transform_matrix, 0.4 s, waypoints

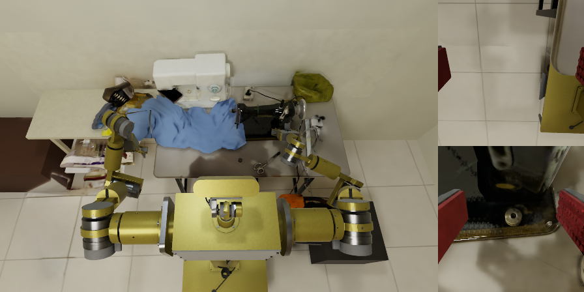R 567 -321 88, 64 -5 -77, -6 -100 1, 65. L 411 438 120, 1 0 -100, 3 -100 0, 83. Camera -168 13 1335, 46 0 -89, -1 -100 -1
right matrix: 0.768 -0.063 0.637 0.567 -0.043 -0.998 -0.047 -0.321 0.639 0.009 -0.769 0.088; gripper: 0.065
left matrix: 1.000 0.026 0.005 0.411 0.026 -1.000 0.002 0.438 0.005 -0.002 -1.000 0.120; gripper: 0.083

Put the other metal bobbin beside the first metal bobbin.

right matrix: 0.767 -0.065 0.638 0.568 -0.043 -0.998 -0.050 -0.322 0.640 0.011 -0.768 0.057; gripper: 0.044
left matrix: 1.000 0.027 0.003 0.410 0.027 -1.000 0.004 0.438 0.003 -0.004 -1.000 0.119
